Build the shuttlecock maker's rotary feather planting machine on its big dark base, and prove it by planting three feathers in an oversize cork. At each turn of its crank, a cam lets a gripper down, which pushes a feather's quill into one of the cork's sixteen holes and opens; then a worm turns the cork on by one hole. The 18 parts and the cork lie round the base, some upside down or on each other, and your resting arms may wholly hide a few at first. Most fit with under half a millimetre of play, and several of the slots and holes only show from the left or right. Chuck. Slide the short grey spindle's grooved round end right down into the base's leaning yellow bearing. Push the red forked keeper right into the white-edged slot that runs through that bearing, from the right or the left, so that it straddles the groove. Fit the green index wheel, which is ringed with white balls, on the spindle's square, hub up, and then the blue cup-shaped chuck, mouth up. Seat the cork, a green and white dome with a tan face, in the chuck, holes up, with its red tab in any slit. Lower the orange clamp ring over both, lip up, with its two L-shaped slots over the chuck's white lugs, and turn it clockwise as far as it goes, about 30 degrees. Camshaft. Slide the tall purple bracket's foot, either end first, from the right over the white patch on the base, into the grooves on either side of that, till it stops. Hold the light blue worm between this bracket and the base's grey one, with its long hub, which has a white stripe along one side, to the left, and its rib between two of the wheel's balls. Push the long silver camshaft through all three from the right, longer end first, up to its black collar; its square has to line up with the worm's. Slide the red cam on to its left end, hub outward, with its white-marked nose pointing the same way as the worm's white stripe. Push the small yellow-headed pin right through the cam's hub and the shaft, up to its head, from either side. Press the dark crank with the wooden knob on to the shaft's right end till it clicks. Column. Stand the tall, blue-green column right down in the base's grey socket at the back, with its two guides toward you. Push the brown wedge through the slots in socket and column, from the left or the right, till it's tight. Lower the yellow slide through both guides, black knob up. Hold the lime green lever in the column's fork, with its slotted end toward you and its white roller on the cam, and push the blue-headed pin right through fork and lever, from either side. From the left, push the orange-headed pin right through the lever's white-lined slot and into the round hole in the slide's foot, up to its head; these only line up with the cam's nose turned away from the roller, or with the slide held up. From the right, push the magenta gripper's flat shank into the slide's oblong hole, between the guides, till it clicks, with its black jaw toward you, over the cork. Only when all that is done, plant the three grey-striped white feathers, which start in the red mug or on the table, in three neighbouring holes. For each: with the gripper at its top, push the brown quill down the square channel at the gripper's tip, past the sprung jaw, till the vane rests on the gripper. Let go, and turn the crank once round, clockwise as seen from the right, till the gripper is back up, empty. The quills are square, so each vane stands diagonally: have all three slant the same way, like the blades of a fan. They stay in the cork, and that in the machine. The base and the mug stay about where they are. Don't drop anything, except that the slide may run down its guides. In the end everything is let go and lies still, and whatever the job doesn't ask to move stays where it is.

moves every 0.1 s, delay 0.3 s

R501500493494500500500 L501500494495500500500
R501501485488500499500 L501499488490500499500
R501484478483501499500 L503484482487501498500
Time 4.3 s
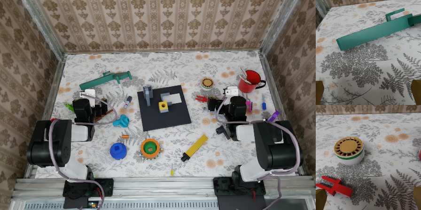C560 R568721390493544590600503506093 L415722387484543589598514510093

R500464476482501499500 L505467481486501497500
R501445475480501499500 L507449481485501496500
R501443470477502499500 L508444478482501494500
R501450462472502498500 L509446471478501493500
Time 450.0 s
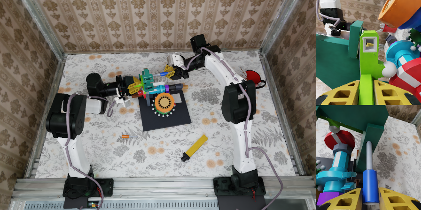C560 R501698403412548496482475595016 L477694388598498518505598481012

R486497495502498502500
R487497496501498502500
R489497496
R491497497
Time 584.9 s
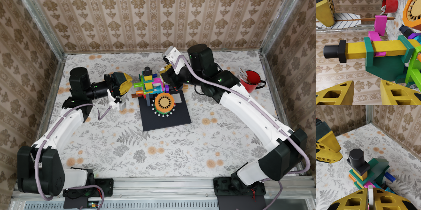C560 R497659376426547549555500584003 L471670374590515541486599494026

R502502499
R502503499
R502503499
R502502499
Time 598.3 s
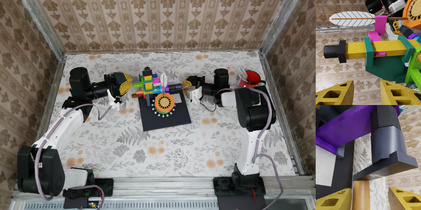C560 R523720403413530539491413548038 L471670374590515541486599494026

R504514504498503498494
R504514504498503498494
R504514504498503498494
R504511504499503498494
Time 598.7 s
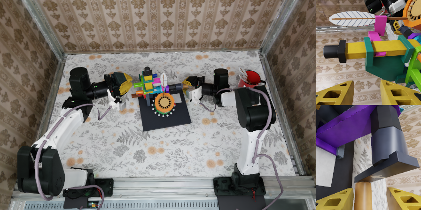C560 R523720403413530539491413548033 L471670374590515541486599494026

R504507503500503498494
R503503503501502499494
R502501502501501500494
R502501500500500500494
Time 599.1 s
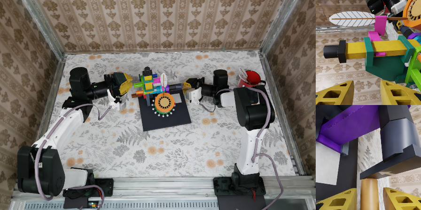C560 R523723403414532539491414550025 L471670374590515541486599494026

R501501499500500500494
R500501499500500500494
R500501499500500500495
R500501499500500500495
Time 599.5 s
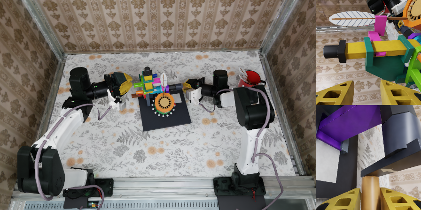C560 R523723404414532541491414550018 L471670374590515541486599494026

R500501499500500500507
hold
hold
hold
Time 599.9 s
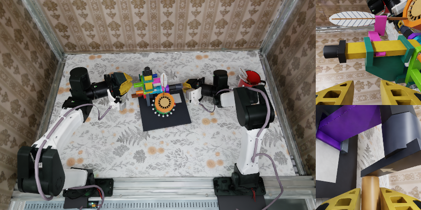C560 R523723404414532541491414549018 L471670374590515541486599494026

R501501497
R501501496502500500500
R503502491
R504504486
R504504481
R504503477
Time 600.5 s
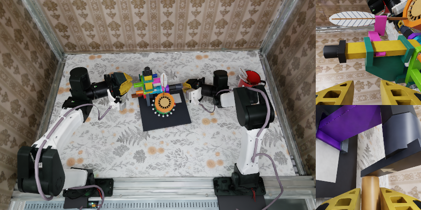C560 R523723404414531541491413548018 L471670374590515541486599494026

R505501474496500500500
R505499474495500499500
R505496475495500499500
R504494475494500499500
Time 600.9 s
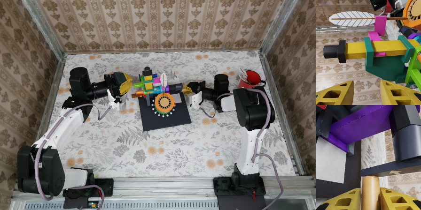C560 R524724400414530542492411546018 L471670374590515541486599494026

R504491477495499499500
R504489478495499499500
R503486480495499500500
R503484481496499500500
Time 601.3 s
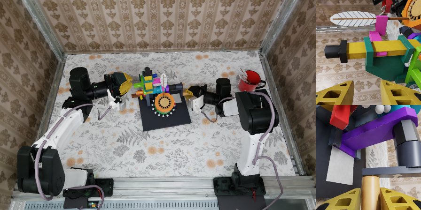C560 R525723394415531542492412547018 L471670374590515541486599494026

R502481485497499500500
R502478488
R502476490
R501474492
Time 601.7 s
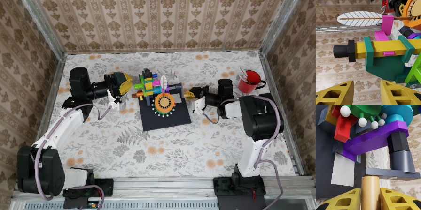C560 R526720390415532542491413549018 L471670374590515541486599494026

R500472496
R500472499
R499472503
R498470507
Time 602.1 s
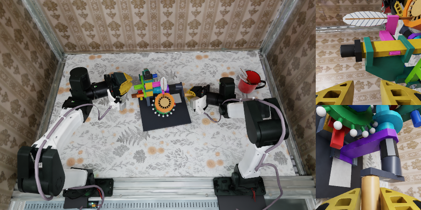C560 R526715388415533541491414550018 L471670374590515541486599494026

R497468510
R495464514504499501500
R495461520507499501500
R495457525509500501500
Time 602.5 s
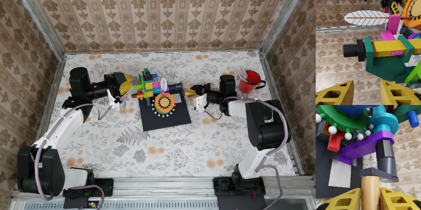C560 R526714388415535539491417555018 L471670374590515541486599494026

R494456531512500501500
R493454536515500502500
R492454541518500502500
R492457544518500502500
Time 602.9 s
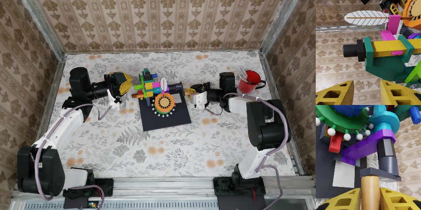C560 R526714389415539536490422562018 L471670374590515541486599494026

R493462544518501501500
R494470542516502500500
R495485538512504499500
R498501529505504499500
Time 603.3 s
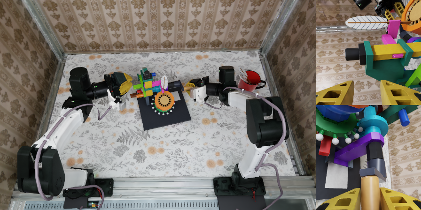C560 R525708394413536534490420559018 L471670374590515541486599494026

R500508523501504499500
R500513520499504499500
R501517517498504498500
R501521515497504498500
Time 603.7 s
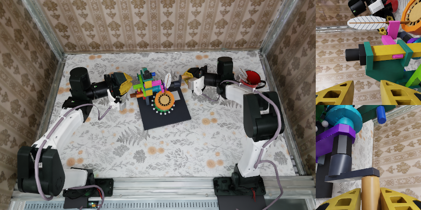C560 R522702404412529538491412546018 L471670374590515541486599494026

R502527512495504498500
R503532509494504498500
R503535504492504498500
R503539501491503498500
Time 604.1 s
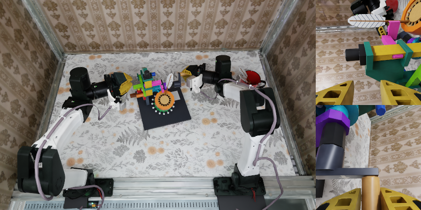C560 R521704409412527540492410542018 L471670374590515541486599494026

R504542497489503498500
R505546493488503497500
R505547488487503497500
R506550484486502497500
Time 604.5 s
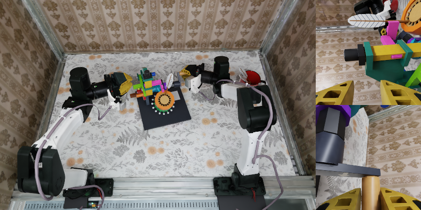C560 R520706412412524542493408538018 L471670374590515541486599494026

R507551480485502497500
R507554476483502497500
R507554477481502497500
R508556474478501497500
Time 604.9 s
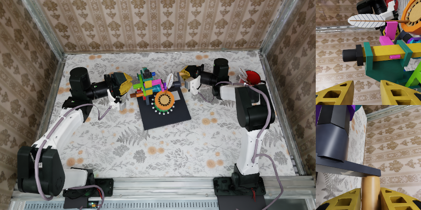C560 R520707413413521544493406532018 L471670374590515541486599494026

R509558471476501497500
R509560469475500497500
R509560468474500497500
R510562466472499497500
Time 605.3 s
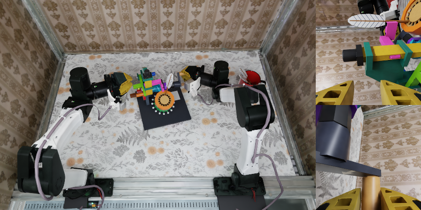C560 R521707413413518547494404526018 L471670374590515541486599494026

R510563464470499497500
R509563464470498497500
R509563464469498497500
R509564465468498497500
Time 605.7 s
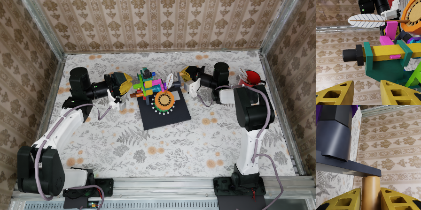C560 R521707412414516549495403522018 L471670374590515541486599494026

R509563465468498497500
R509563465468498497500
R509564465468498497500
R508564465468498497500
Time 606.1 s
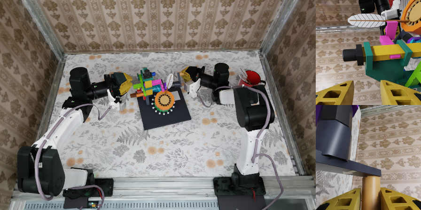C560 R521707412415515550495402521018 L471670374590515541486599494026

R509564465468498497500
R508563465468498497500
R508564465468498497500
R508564465468498497500
R508563465468498497500
R508564465468497497500
R500500500500500500500
hold
R500504499
R500507498496500500500
R500507498496500500500
R500509500497500500500
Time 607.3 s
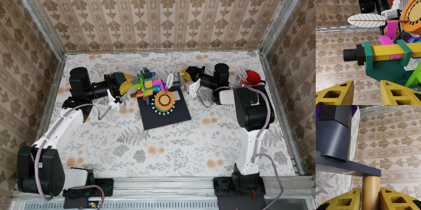C560 R521706412415515550495402520018 L471670374590515541486599494026

R499512501497499500500
R499512502497499500500
R499514502496499500500
R498516501496499499500
R498517501495499499500
R498519501495500499500
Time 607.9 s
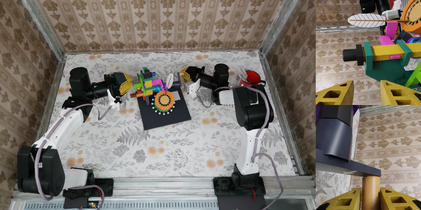C560 R521707413414514550495402518018 L471670374590515541486599494026

R499521501494500499500
R500523501494500499500
R500524501493500499500
R500526500493500499500
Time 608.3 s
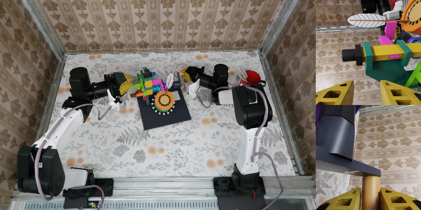C560 R521708413414512550495402517018 L471670374590515541486599494026

R500524499493500499500
R501525498493500499500
R501525497493500499500
R500526496492500499500
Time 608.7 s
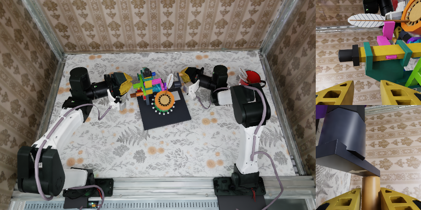C560 R520710414414512550496401516018 L471670374590515541486599494026

R500527494492500499500
R501528493492500499500
R502527492492500499500
R502528491492500499500
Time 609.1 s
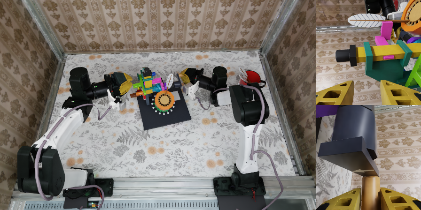C560 R520712414414511550496401515018 L471670374590515541486599494026

R502530489491500499500
R501531488490500499500
R502532487490500498500
R503531485490499499500
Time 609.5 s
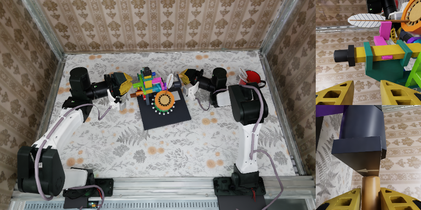C560 R520713414414510550496401514018 L471670374590515541486599494026

R503530485490499499500
R500500500500500500500
R500500500500500500500
hold
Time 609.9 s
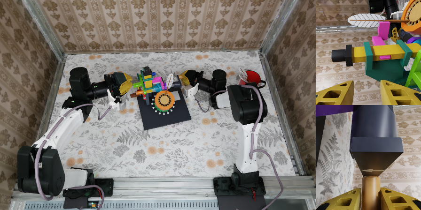C560 R521714414415510552496401513018 L471670374590515541486599494026

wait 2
R500502499
R500505499496499500500
R499508498492498500500
R499510497490497500500
R499513496486496500500
R498516495484495500500
R498517494483495500500
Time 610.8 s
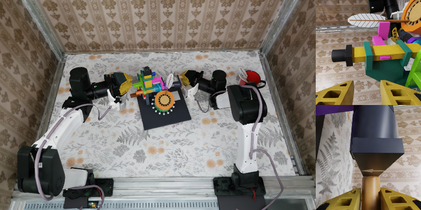C560 R521714414415510552496401512018 L471670374590515541486599494026

R499516494488496500500
R500515494493497500500
R500516492495498500500
R500519491495497500500
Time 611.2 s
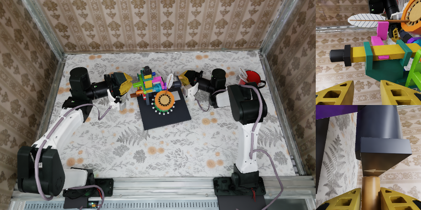C560 R520716414414513550496402518018 L471670374590515541486599494026

R500520490495497500500
R501522489494497500500
R501524487493498500500
R501524486493497500500
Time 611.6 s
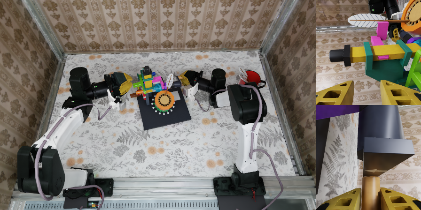C560 R520716414414512550496402517018 L471670374590515541486599494026

R501524485493497500500
R502521486494498500500
R502520484495498500500
R502518484496498500500
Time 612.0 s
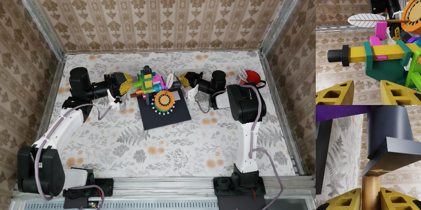C560 R520718413414512550496401516018 L471670374590515541486599494026

R502513485498498500500
R503508487
R502506489
R503506490
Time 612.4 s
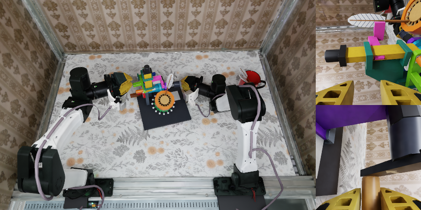C560 R521722410414513549496402519018 L471670374590515541486599494026

R503507489497499500500
R503507490497499500500
R502505492
R502505494
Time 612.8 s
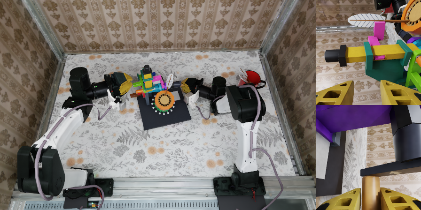C560 R521723408414513549496402519018 L471670374590515541486599494026

R502505494
R502505495497499500500
R502505495497499500500
R501504495
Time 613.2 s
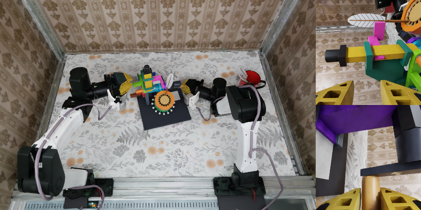C560 R522723407414513549496402518018 L471670374590515541486599494026

R501503497
R501503498
R501503499
R501503499
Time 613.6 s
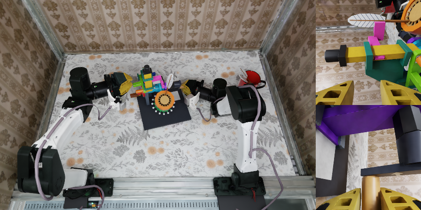C560 R522724406414513549496402519018 L471670374590515541486599494026

R501503499
R501503499
R501503499
R501502499
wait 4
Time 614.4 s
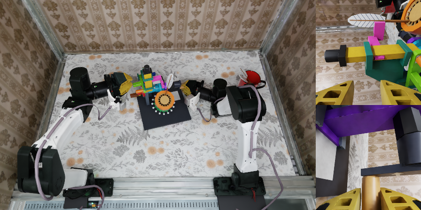C560 R522724406413513548496402519018 L471670374590515541486599494026

hold
hold
hold
hold
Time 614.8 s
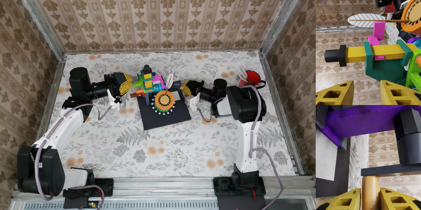C560 R522724405413513548496402520018 L471670374590515541486599494026

R499498500501499500500
R499496499501498500500
R499496498501498500514
R500497498502498500513
R506494494503497500508
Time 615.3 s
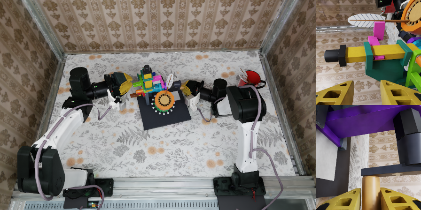C560 R522724405413514548496402520018 L471670374590515541486599494026

R513489491506497500500
R520490488504498500500
R523490487503498500500
R527485490500502501495
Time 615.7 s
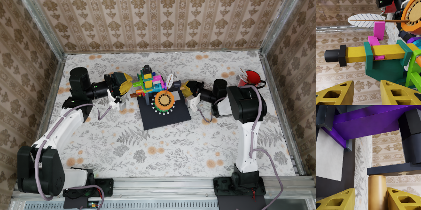C560 R523726404413516546495403524030 L471670374590515541486599494026

R532481492498507501495
R525474497500509501494
R516466504503509501494
R511467509504509501495
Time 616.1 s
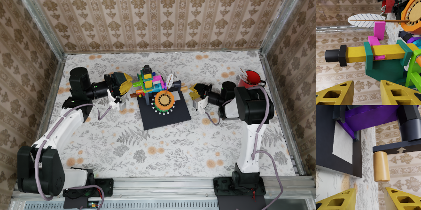C560 R533727400415520549496405532028 L471670374590515541486599494026

R511472509502511501500
R515473508500514502500
R521471509499518502500
R524468511498521503500
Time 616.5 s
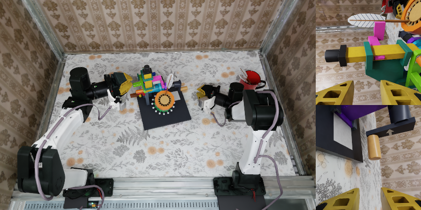C560 R540724398421524556500408540021 L471670374590515541486599494026

R525468511498522503500
R526471511498523503500
R527474510498524503500
R528475509498524503500
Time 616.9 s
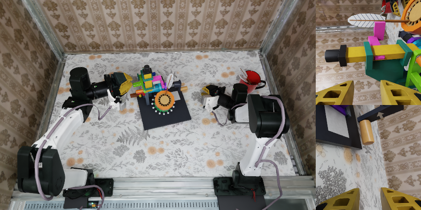C560 R546722398431530566509413549021 L471670374590515541486599494026

R529474509499524503500
R530473509500525504500
R530473509501525504500
R530474509501525504500
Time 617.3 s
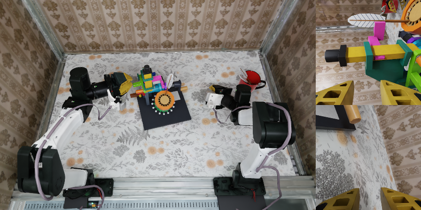C560 R554720398447538576522420555021 L471670374590515541486599494026

R531473509502526504500
R531471509504526503500
R532470509505526503500
R532469509506526503500
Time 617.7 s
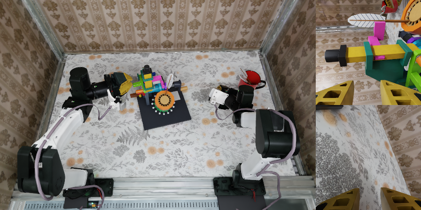C560 R563720397465545582538426556021 L471670374590515541486599494026

R532468509506527503500
R532466510507527503500
R531464511508527503500
R530462514510527502500
